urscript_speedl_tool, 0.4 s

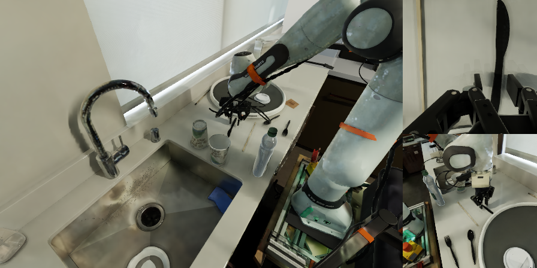R 169 627 757, 2 100 -1, -92 3 38, 36. Camera 824, 0 68 73, 100 0 0

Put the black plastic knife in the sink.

speedl(in_tool([0.001, 0.000, 0.015, -0.02, 0.00, 0.00]), a=5)
rq_move(152)
